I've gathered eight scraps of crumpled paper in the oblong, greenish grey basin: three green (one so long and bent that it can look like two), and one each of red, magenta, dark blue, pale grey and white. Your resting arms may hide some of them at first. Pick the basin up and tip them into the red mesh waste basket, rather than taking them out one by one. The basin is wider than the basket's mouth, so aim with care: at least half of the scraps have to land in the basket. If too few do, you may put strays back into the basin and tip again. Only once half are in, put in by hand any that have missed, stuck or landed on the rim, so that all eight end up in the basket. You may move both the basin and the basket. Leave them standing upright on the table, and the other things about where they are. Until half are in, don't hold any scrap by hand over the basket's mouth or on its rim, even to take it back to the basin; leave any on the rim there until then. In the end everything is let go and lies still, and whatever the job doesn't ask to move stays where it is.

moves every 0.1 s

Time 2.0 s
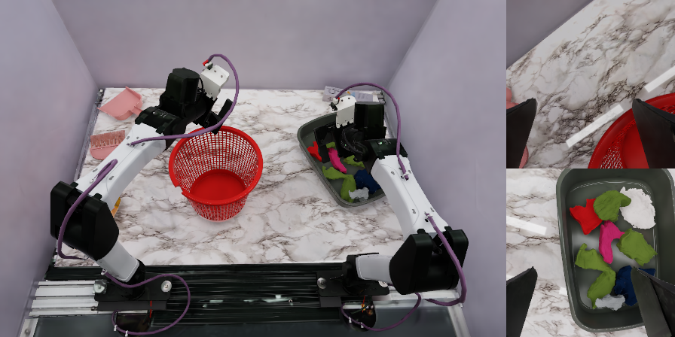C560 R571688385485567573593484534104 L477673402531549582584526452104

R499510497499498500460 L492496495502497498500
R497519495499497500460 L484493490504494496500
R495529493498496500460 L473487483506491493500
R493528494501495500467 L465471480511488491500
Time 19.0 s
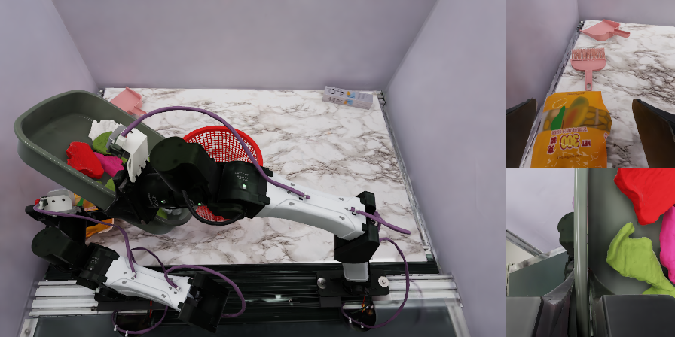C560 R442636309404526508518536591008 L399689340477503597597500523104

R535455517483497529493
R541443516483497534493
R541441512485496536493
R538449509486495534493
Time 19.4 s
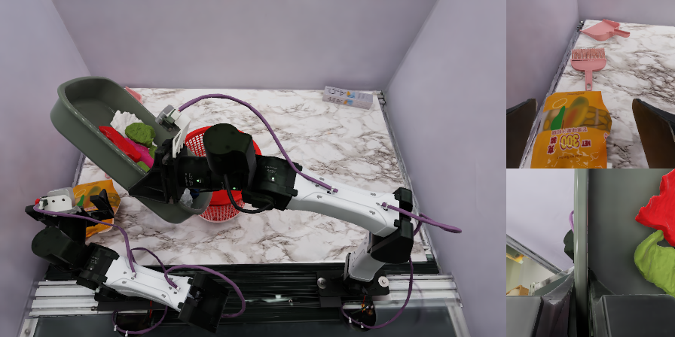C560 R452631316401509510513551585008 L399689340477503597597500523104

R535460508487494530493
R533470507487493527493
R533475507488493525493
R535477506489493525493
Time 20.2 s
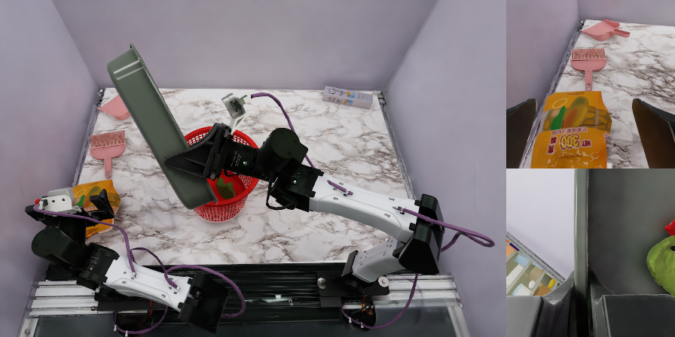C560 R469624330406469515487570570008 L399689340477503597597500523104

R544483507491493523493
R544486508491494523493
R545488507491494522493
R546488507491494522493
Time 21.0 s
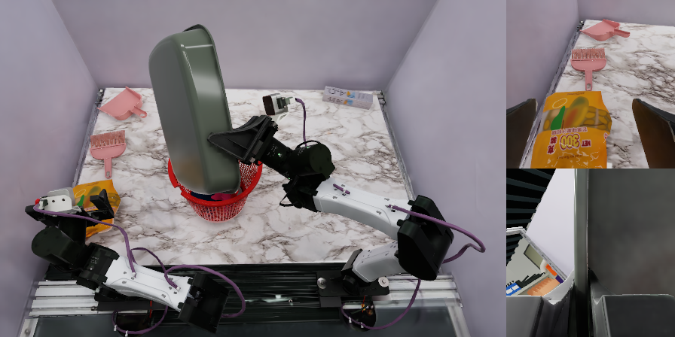C560 R488621341422442522462572558008 L399689340477503597597500523104

R522498496496494509493
R519503498496495507493
R517508501495496505493
R514511502494496504493
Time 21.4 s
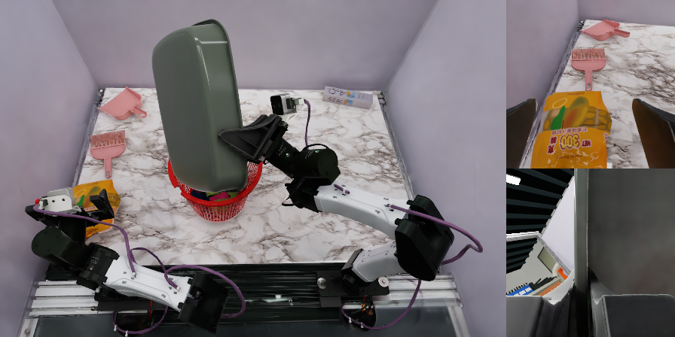C560 R493619341427435521455569557008 L399689340477503597597500523104

R512511502494496504493
R512512503494496503493
R511513506493497503493
R508515507493498501493
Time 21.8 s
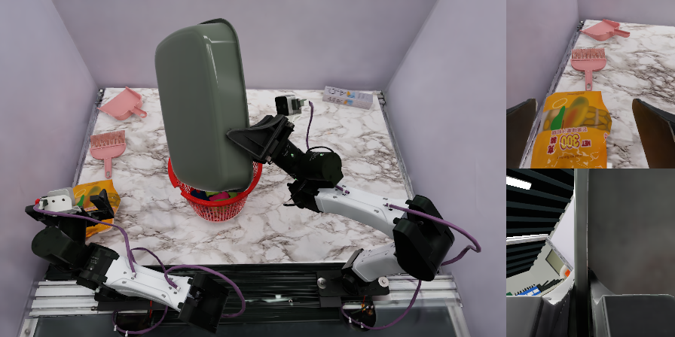C560 R496619341429432520451567556008 L399689340477503597597500523104

R504515506494498500493
R501515505494498499493
R500516506494498498493
R500516506494498498493
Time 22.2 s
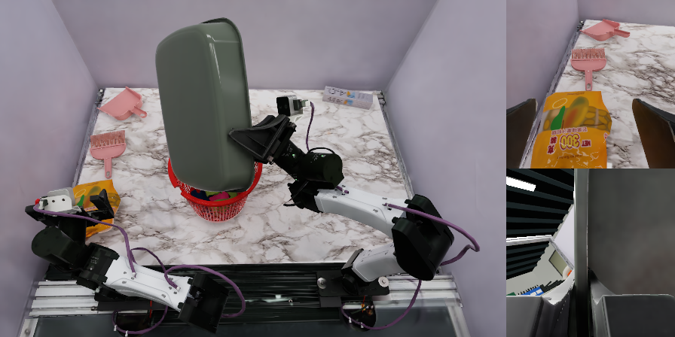C560 R497619341431431520449566555008 L399689340477503597597500523104

R500516506494498497493
R499515506495499497493
R499509503496499498493
R499504501
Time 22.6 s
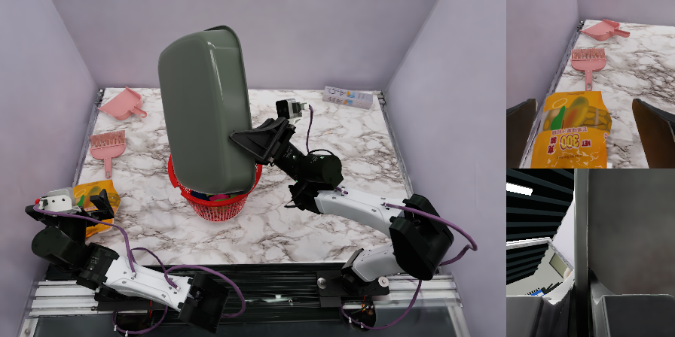C560 R497622342430433523450570552008 L399689340477503597597500523104

R499502500
hold
hold
hold
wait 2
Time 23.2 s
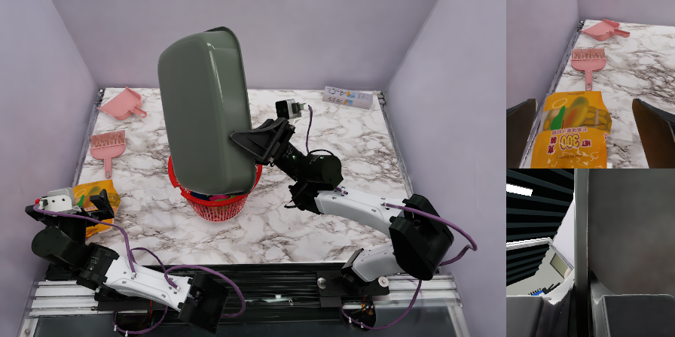C560 R497622342429433523450570551008 L399689340477503597597500523104

hold
hold
hold
hold
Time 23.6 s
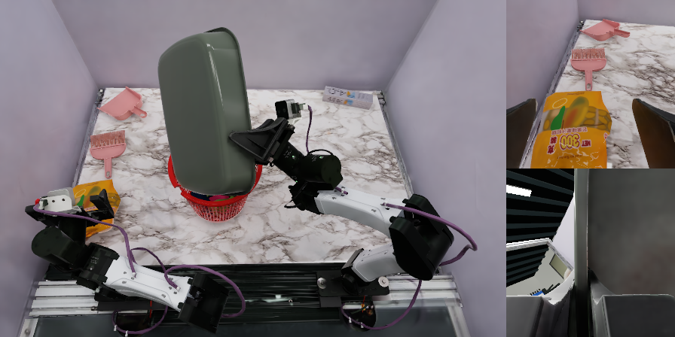C560 R497623343429434523450571550008 L399689340477503597597500523104

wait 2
R495493496504501495493
R489487492507502491493
R489480491511504485493
R493469488516505482493
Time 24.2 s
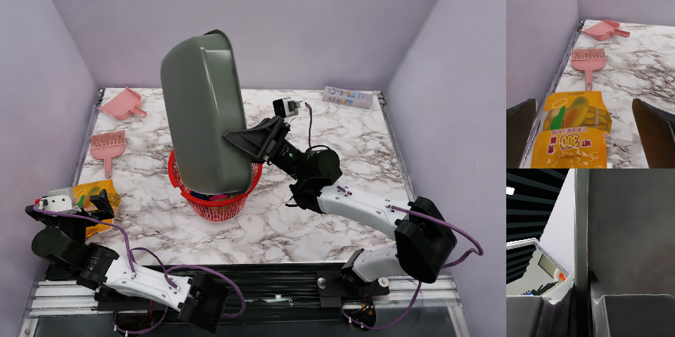C560 R494623344423441526460575552008 L399689340477503597597500523104

R501466489519505480493
R506472493519507477493
R509485499518508474493
R510496505516509472493
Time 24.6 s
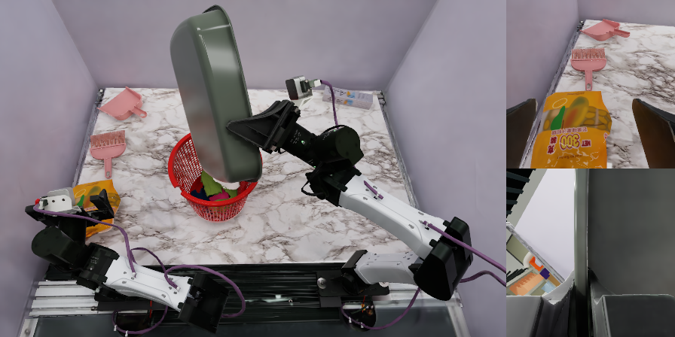C560 R497614342416450523475572565008 L399689340477503597597500523104

R512504506514508471493
R515508506513508471493
R519512506513508472493
R523514505513508472493
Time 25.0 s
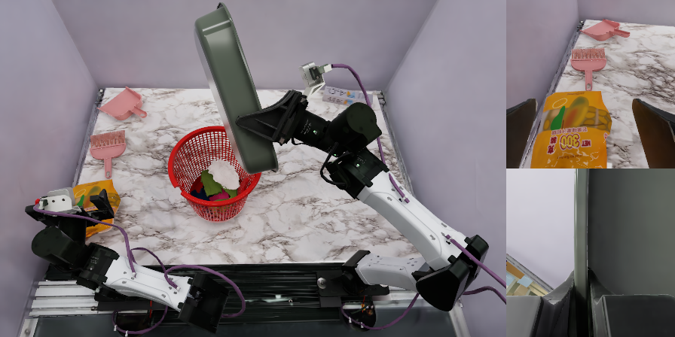C560 R502617347408474531505569572008 L399689340477503597597500523104

R526519505513507472493
R528523505513507472493
R529528505512507474493
R529531504511506475493
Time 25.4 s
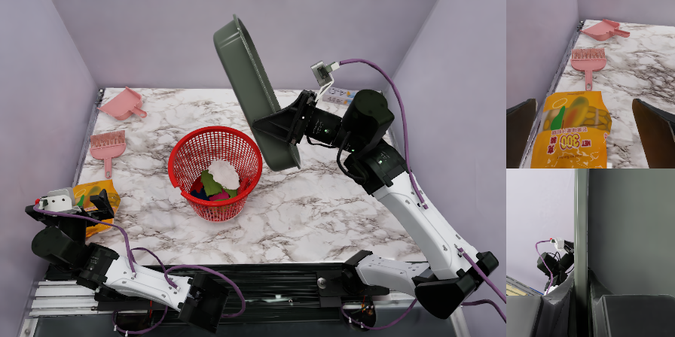C560 R510626352409497541531560574008 L399689340477503597597500523104

R523523501510503480493
R523521502510503482493
R523520503510503484493
R524519504510503484493
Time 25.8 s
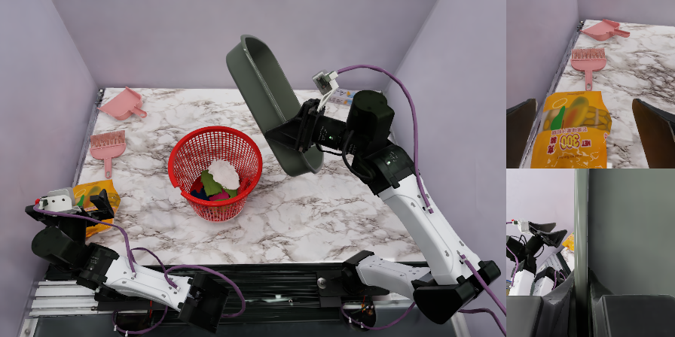C560 R517636355412513546546551573008 L399689340477503597597500523104

R525523506510504484493
R524530507508504484493
R523537510507504484493
R517531507505503487493
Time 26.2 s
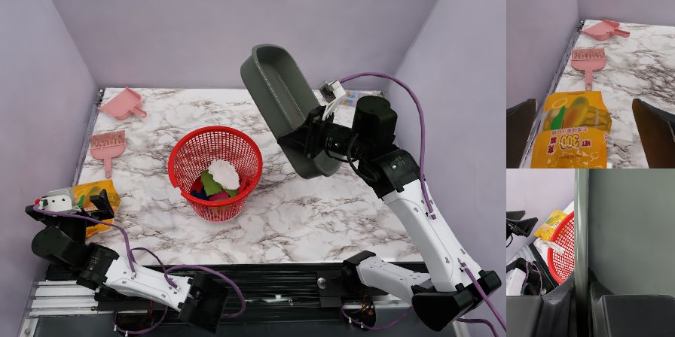C560 R525646357418524553558541571008 L399689340477503597597500523104

R517530508505502487493
R517528508506502488493
R521532510506503487493
R516525508506502489493
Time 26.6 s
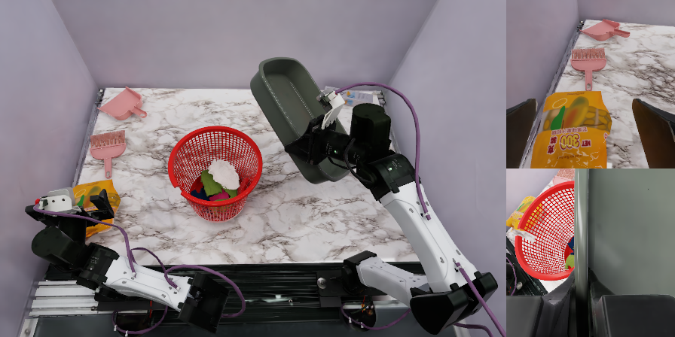C560 R530658360425534557566533567008 L399689340477503597597500523104

R516525509506502489493
R516526510506502489493
R519532512505503488493
R515523510505502490493
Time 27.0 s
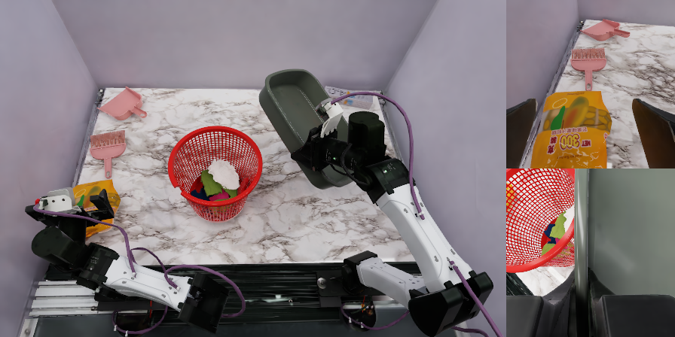C560 R536669362433543560573526563008 L399689340477503597597500523104

R515522511506502490493
R515523512506502490493
R518531514506503489493
R514522513506502491493
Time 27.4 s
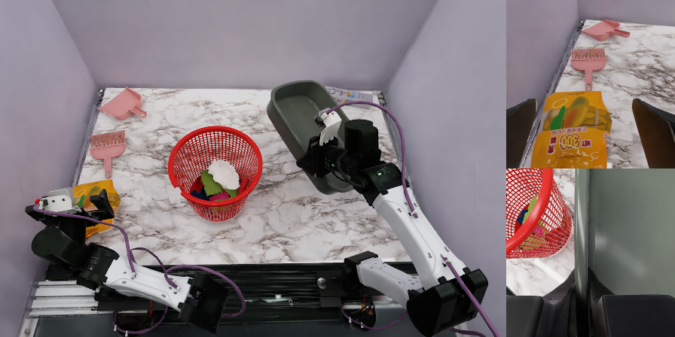C560 R541680364441552562578519559008 L399689340477503597597500523104

R514520516507501491493
R514519518508501491493
R516527520507502490493
R512524517505502492493
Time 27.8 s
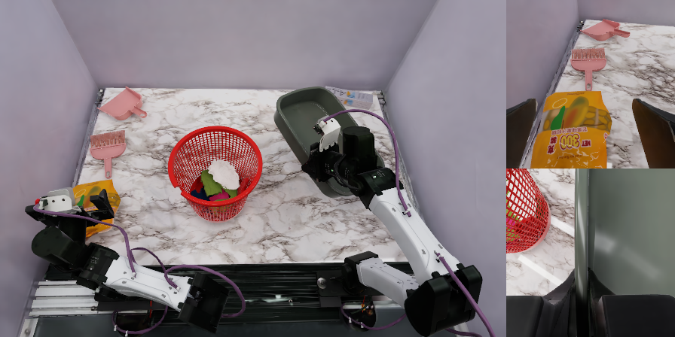C560 R547690366448557564582511556008 L399689340477503597597500523104

R512524518505502491493
R513524520506502491493
R516529522506503490493
R513523519505502491493
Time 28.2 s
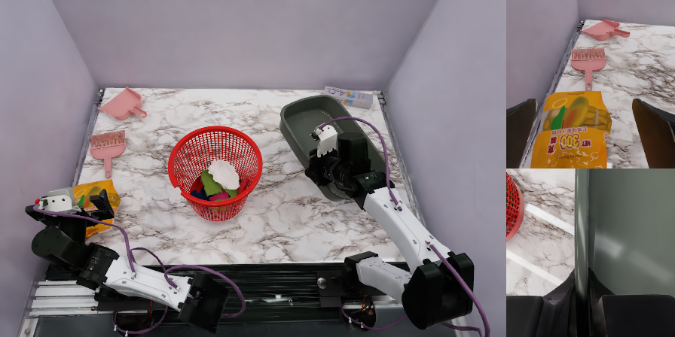C560 R551701368457563565585505552008 L399689340477503597597500523104

R513524519504502491493
R513523521505502491493
R516530522505503490493
R513525518504502492493
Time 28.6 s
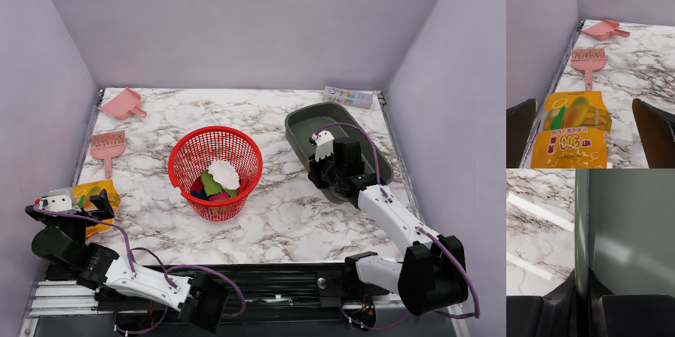C560 R556712371466568565587498549008 L399689340477503597597500523104

R513525518505502492493
R512523520506501493493
R512525521506502493493
R511525519504501493493
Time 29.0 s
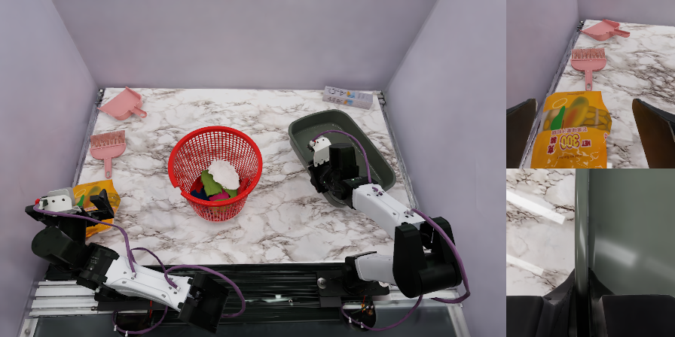C560 R560722373473572564589492546008 L399689340477503597597500523104

R508519517505501494493
R505512517506500496493
R503509516507500497493
R502508514506499498493
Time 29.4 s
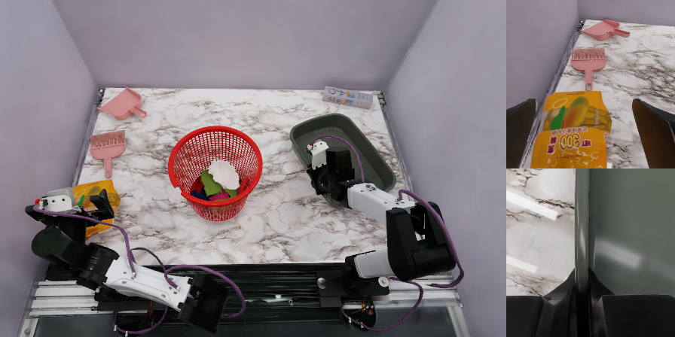C560 R562729374477573565589488544008 L399689340477503597597500523104

R502506512505499498493
R501505511505499499493
R501506509504499499493
R501508508503499499493
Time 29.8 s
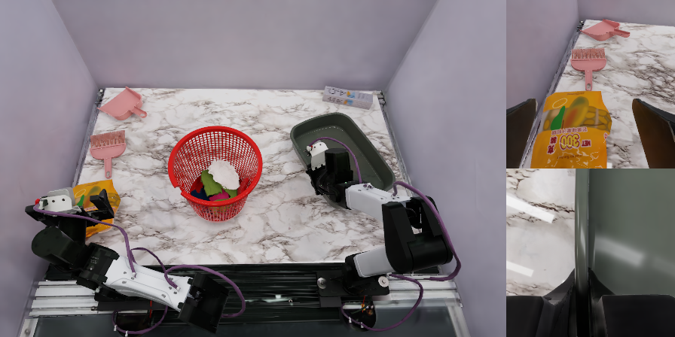C560 R562731376478571567589486543008 L399689340477503597597500523104

R502509507
R501507505
R501505503
R499504501
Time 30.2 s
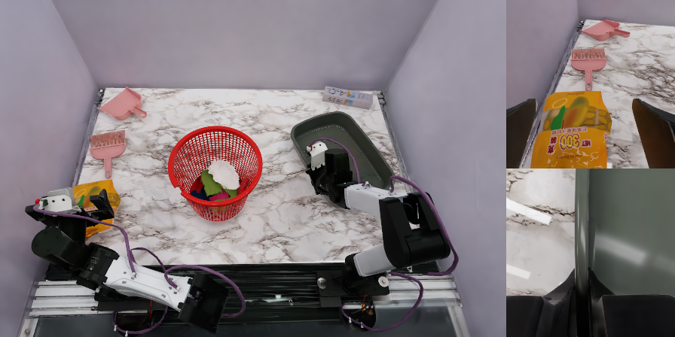C560 R563732377479570568589485543008 L399689340477503597597500523104

R499503501
R499503501
R499503501
R499503501
R499502500
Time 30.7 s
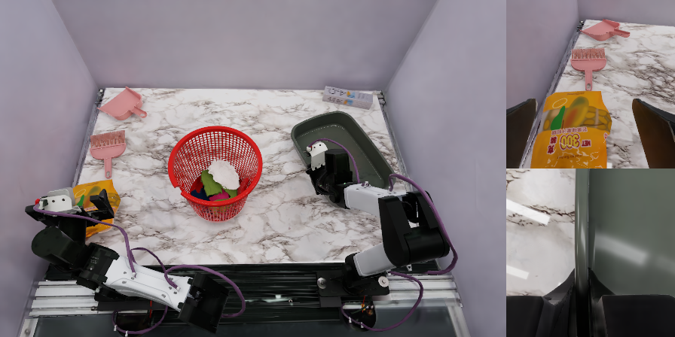C560 R563732378480570568589484543008 L399689340477503597597500523104

R498501500
R498501499
R497500500
R497500499
R497500499
R498500499
R498500499
R498500499
R498500499
R498500499500499501540
R498499499500499500540
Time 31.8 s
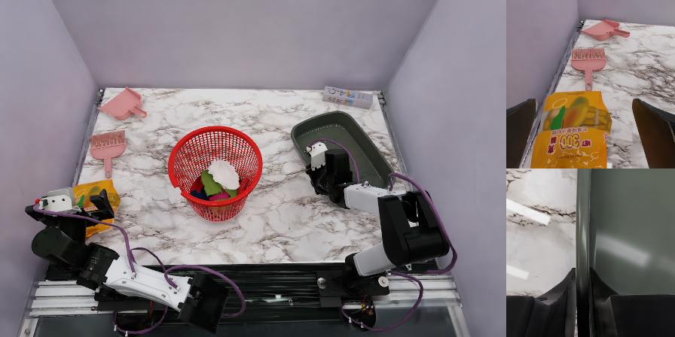C560 R563733378479570568588484544012 L399689340477503597597500523104

R499498500500500500537
R502498500500501499506
R502488497
R501479495
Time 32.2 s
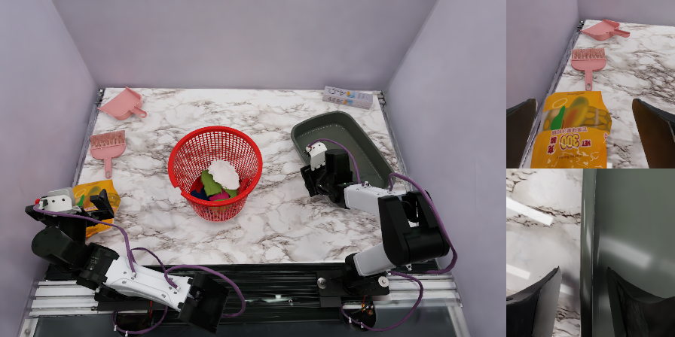C560 R562732377477570568588485545050 L399689340477503597597500523104

R499460491
R498445490
R496433489
R497429487498503498500
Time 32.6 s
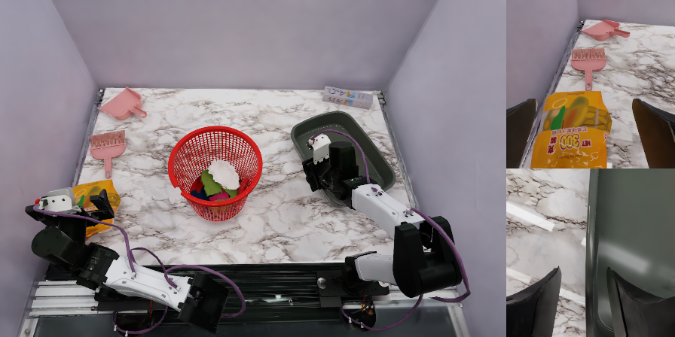C560 R559715376474566570588485546050 L399689340477503597597500523104

R500438482495504497500
R503446478493504496500
R505458477493504495500
R506465479493505495500
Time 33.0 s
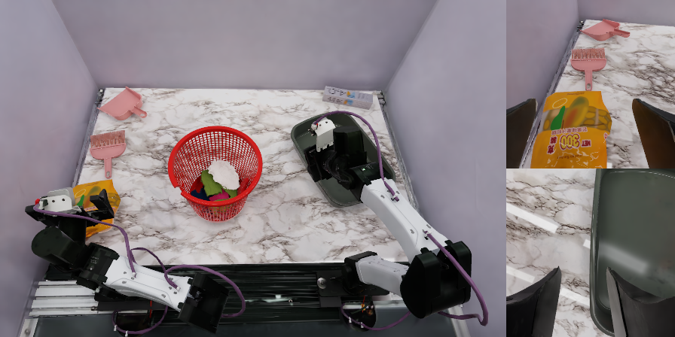C560 R557698373473566570587486547050 L399689340477503597597500523104

R507478484495505495500
R508487488496505495500
R509494492497505496500
R509493495499504496500
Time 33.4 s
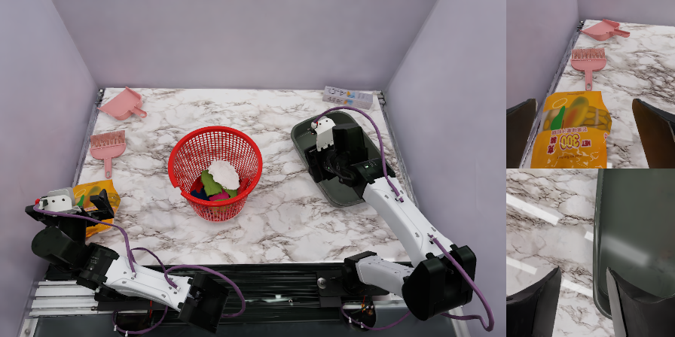C560 R557696370475570567587487547050 L399689340477503597597500523104

R507490498501504497500
R507489499502504497500
R505489500502503498500
R504491500502502499500
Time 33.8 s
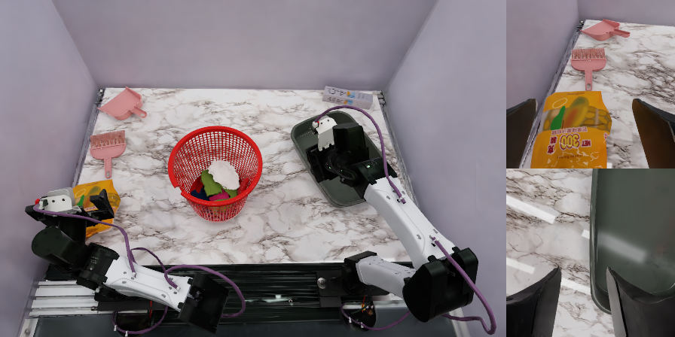C560 R559694370478570568588485545050 L399689340477503597597500523104

R502495500
hold
hold
hold
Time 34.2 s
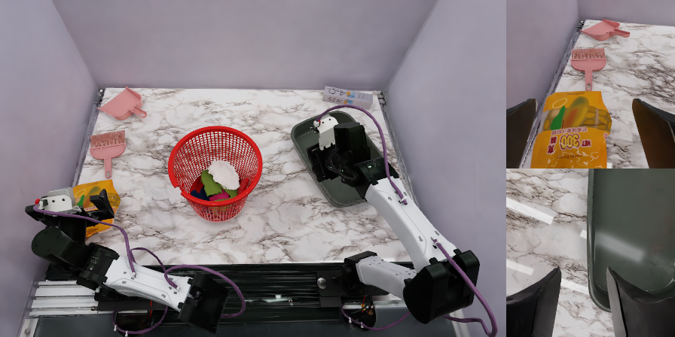C560 R559693370479570568589484543050 L399689340477503597597500523104

hold
hold
hold
hold
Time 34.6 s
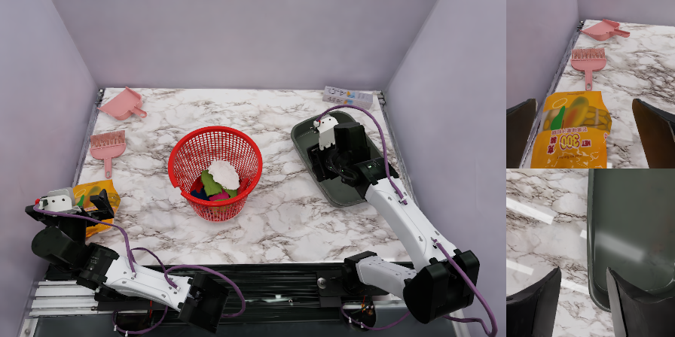C560 R559693370479570568589484543050 L399689340477503597597500523104

hold
hold
hold
hold
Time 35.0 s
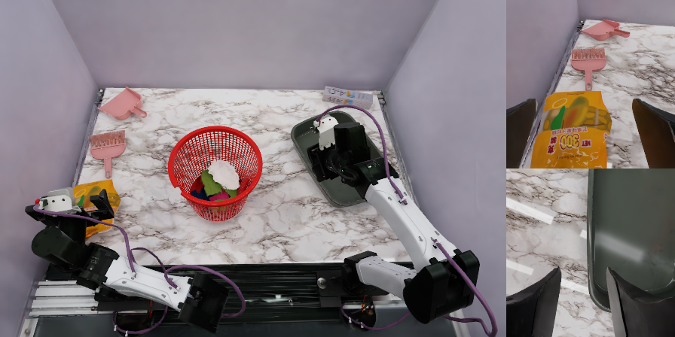C560 R559693370479570568589484543050 L399689340477503597597500523104

hold
hold
hold
hold
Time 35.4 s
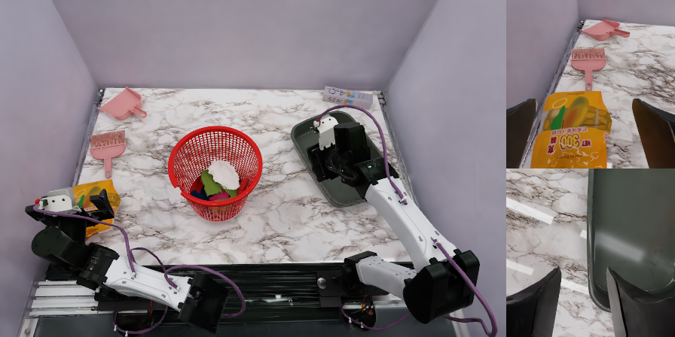C560 R559693370479570568589484543050 L399689340477503597597500523104

done
